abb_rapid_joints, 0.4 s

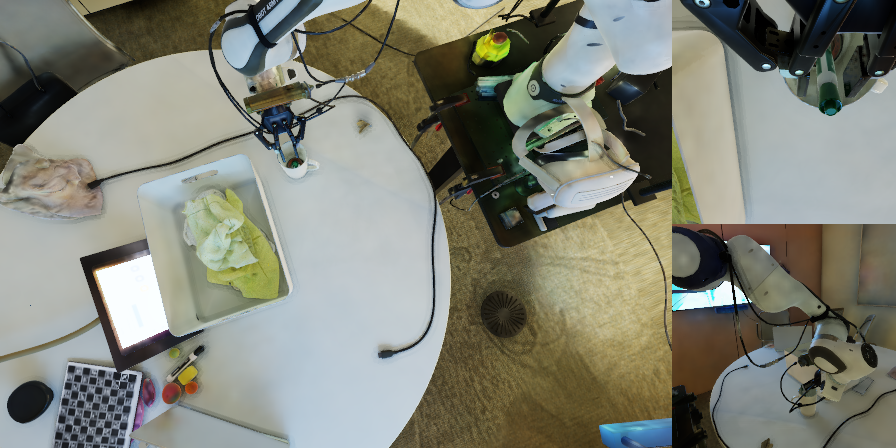R joints -20 56 -2 -82 48 109 39, 638 -80 125, 1 74 -67, -100 0 -1, 33. Camera 631 281 949, -6 -18 -98, -95 32 0
MoveAbsJ [-20.5,56.3,-1.7,-82.2,47.9,109.0,39.0], vmax, fine, tool0;
g_MoveTo 32.6;

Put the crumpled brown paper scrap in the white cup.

MoveAbsJ [-20.7,45.1,-3.6,-90.4,39.9,105.6,31.1], vmax, fine, tool0;
g_MoveTo 37.7;
